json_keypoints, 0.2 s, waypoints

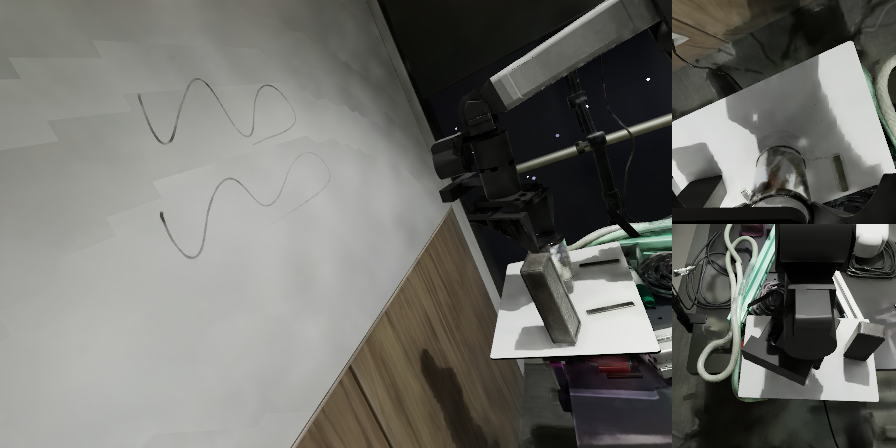R 314 13 148, 10 -2 -100, -42 -91 -2, 53. Camera 237 611 413, 60 -78 -16, -75 -49 -44
{"arm": {"points": [302.2, 16.2, 267.1, 329.2, 46.6, 148.3, 298.2, -20.0, 147.0]}}

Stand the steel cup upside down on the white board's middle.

{"arm": {"points": [305.2, 23.7, 254.7, 326.3, 49.7, 135.5, 300.8, -5.0, 134.4]}}
